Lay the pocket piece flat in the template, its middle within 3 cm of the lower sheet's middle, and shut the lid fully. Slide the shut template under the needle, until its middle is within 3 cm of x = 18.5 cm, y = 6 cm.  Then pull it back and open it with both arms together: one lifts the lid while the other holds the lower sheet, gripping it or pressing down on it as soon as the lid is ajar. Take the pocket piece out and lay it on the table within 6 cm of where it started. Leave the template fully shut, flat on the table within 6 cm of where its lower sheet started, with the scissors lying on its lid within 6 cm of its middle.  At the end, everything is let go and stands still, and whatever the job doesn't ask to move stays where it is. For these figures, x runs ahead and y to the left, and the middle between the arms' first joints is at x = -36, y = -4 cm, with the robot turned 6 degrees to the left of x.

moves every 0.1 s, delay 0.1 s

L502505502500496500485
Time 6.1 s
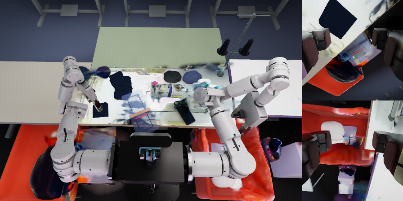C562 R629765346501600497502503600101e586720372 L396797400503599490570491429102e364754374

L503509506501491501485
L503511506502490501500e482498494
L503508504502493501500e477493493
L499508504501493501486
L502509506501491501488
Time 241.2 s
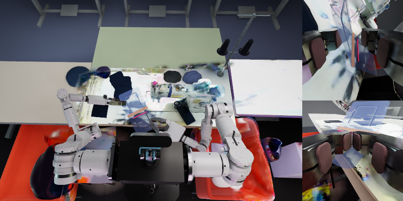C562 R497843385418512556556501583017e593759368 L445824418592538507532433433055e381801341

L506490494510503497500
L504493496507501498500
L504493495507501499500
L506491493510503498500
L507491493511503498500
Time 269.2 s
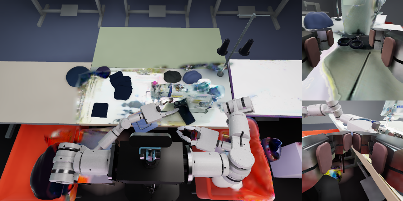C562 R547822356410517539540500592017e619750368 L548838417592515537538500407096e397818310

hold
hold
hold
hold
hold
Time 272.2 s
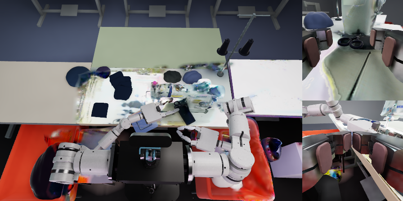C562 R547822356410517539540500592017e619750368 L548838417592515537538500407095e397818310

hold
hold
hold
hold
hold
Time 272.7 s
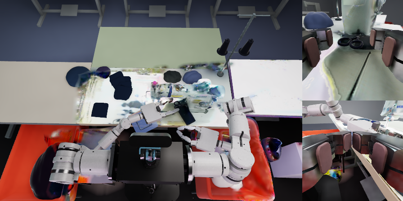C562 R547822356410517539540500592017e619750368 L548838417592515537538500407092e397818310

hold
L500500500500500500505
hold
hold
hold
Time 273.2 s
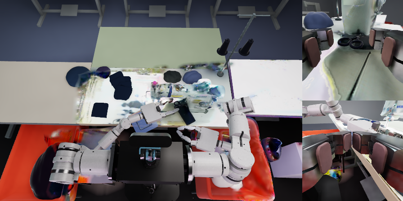C562 R547822356410517539540500592017e619750368 L548838417592515537538500407091e397818310

hold
hold
hold
hold
hold
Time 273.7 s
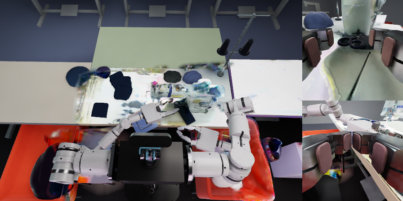C562 R547822356410517539540500592017e619750368 L548838417592515537538500407092e397818310

hold
hold
hold
hold
hold
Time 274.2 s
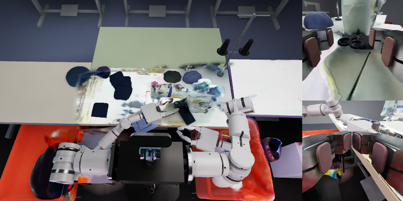C562 R547822356410517539540500592017e619750368 L548838417592515537538500407096e397818310

hold
hold
hold
hold
hold
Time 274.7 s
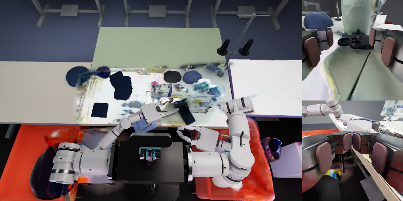C562 R547822356410517539540500592017e619750368 L548838417592515537538500407096e397818310

hold
hold
hold
hold
hold
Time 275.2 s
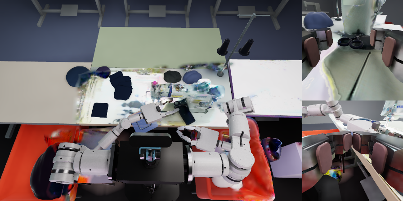C562 R547822356410517539540500592017e619750368 L548838417592515537538500407094e397818310

hold
hold
hold
hold
hold
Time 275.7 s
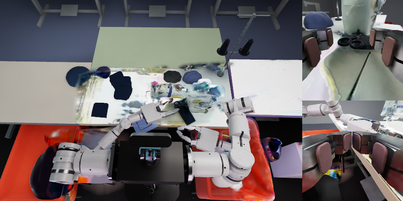C562 R547822356410517539540500592017e619750368 L548838417592515537538500407091e397818310

hold
hold
hold
hold
hold
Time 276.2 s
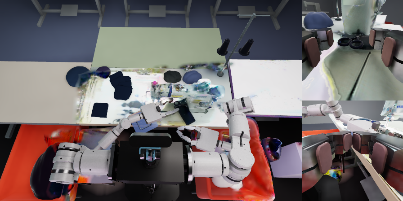C562 R547822356410517539540500592017e619750368 L548838417592515537538500407091e397818310

L500500500500500500505
hold
hold
hold
hold
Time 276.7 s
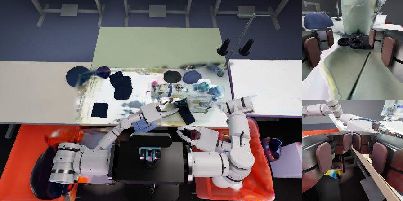C562 R547822356410517539540500592017e619750368 L548838417592515537538500407091e397818310

hold
hold
hold
hold
hold
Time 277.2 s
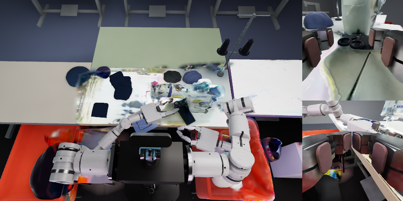C562 R547822356410517539540500592017e619750368 L548838417592515537538500407095e397818310

hold
hold
hold
hold
hold
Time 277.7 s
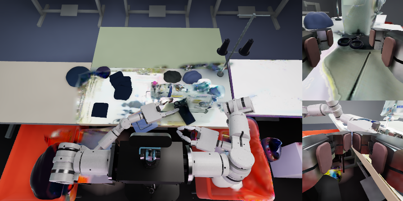C562 R547822356410517539540500592017e619750368 L548838417592515537538500407096e397818310

hold
hold
hold
hold
hold
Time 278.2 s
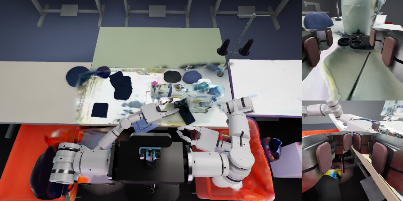C562 R547822356410517539540500592017e619750368 L548838417592515537538500407096e397818310

hold
hold
hold
hold
hold
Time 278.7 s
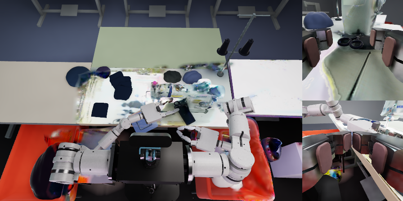C562 R547822356410517539540500592017e619750368 L548838417592515537538500407092e397818310

hold
hold
hold
hold
hold
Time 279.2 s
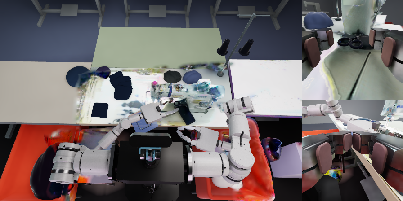C562 R547822356410517539540500592017e619750368 L548838417592515537538500407091e397818310

hold
hold
hold
hold
L501500501500500500505
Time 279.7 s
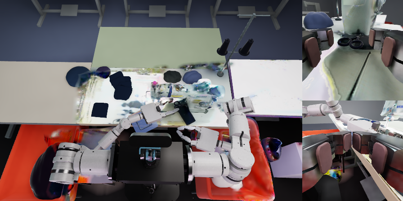C562 R547822356410517539540500592017e619750368 L548838417592515537538500407095e397818310

L502500501
L502500501
L502501501
L502501501499500500505
L502501501
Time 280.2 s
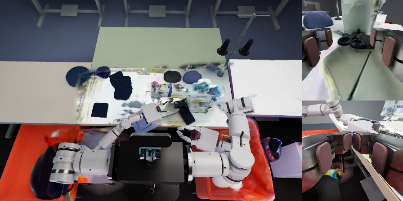C562 R547822356410517539540500592017e619750368 L548839417592515537538499407096e397818311

L502501502e494498508
L502501502e492498510
L502502500500501500506
L502501501
L501502501
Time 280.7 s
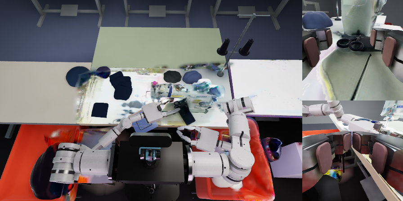C562 R547822356410517539540500592017e619750368 L550839418592515537537498407093e396817314

L502502501
L502501501
L502500502
L502501502499500500500
L502501501
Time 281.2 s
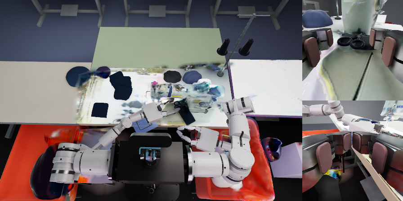C562 R547822356410517539540500592017e619750368 L550840418592515537537498407093e396817315

L502501501500501500505
L502502501e495498508
L501502502
L501501501
L501501501499500500505
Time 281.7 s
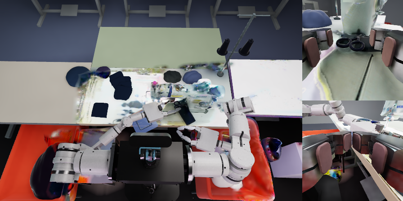C562 R547822356410517539540500592017e619750368 L552840419592515536537497407098e396816317

L502502501
L501501501
L500502501
L500502501500500500505e495498505
L500502500e495499505
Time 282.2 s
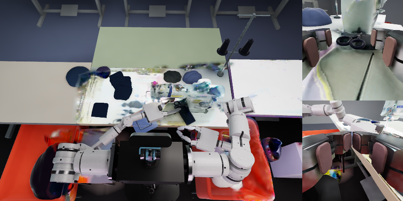C562 R547822356410517539540500592017e619750368 L552841419592515536537497407098e396816318

L501503499
L500503500
L500502500500500500505
L500502500
L500502500
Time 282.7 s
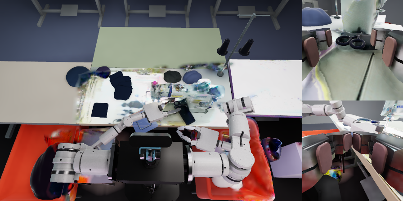C562 R547822356410517539540500592017e619750368 L552842419592515536537497407095e395815319

L500502501
L500502500
L500502500
L500502500
L500502500
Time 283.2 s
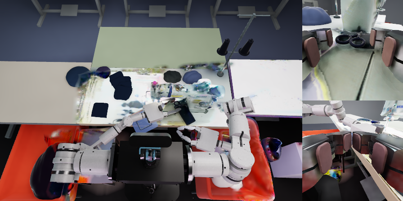C562 R547822356410517539540500592017e619750368 L552842419592515536537497407093e395815320

L500502501
L500502500
L500502500
L500503500500500500505
L500503500
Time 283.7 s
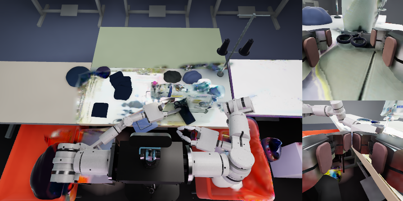C562 R547822356410517539540500592017e619750368 L552843420592514536537496407095e395815320

L500502500
L500503500
L500500500
L500500500
hold
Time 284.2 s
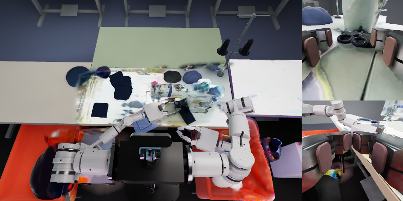C562 R547822356410517539540500592017e619750368 L552843420592514536537497407096e395815320

hold
hold
hold
L500500499
L500500498
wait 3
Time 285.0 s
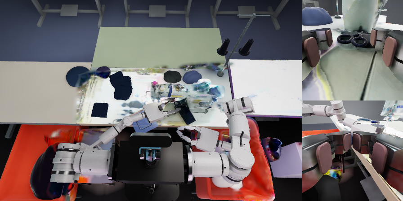C562 R547822356410517539540500592017e619750368 L552843420592514536537497407096e395815320

hold
hold
hold
L499499500500500500495
L500499500500500500495
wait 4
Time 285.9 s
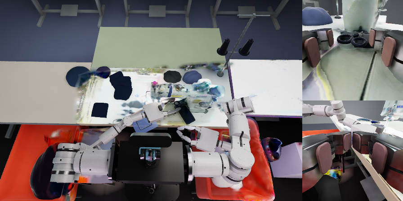C562 R547822356410517539540500592017e619750368 L552843420592514536537497407089e394815320

hold
hold
hold
hold
hold
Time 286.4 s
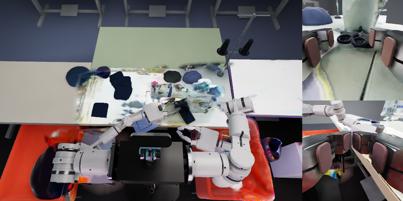C562 R547822356410517539540500592017e619750368 L552843420592514536537497407087e394815320

hold
hold
hold
hold
hold
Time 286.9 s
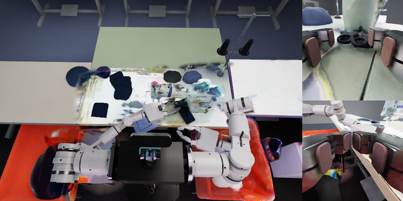C562 R547822356410517539540500592017e619750368 L552843420592514536537497407087e394815320

hold
hold
hold
hold
hold
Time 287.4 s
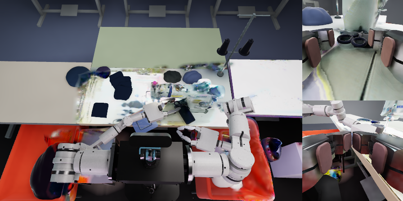C562 R547822356410517539540500592017e619750368 L552843420592514536537497407086e394815320

hold
hold
hold
hold
hold
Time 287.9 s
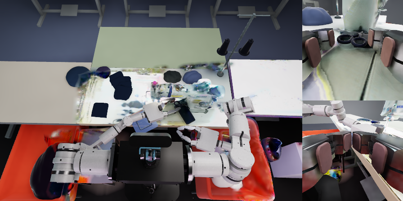C562 R547822356410517539540500592017e619750368 L552843420592514536537497407089e394815320

hold
hold
hold
hold
hold
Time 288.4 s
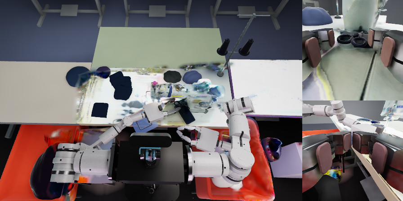C562 R547822356410517539540500592017e619750368 L552843420592514536537497407091e394815320

hold
hold
hold
hold
hold
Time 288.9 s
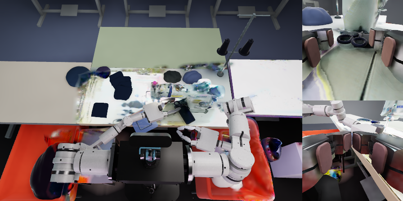C562 R547822356410517539540500592017e619750368 L552843420592514536537497407091e394815320

hold
hold
hold
hold
hold
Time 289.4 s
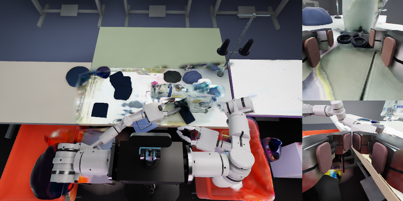C562 R547822356410517539540500592017e619750368 L552843420592514536537497407090e394815320

hold
L500501500500500500496
hold
L500500500500500500505
hold
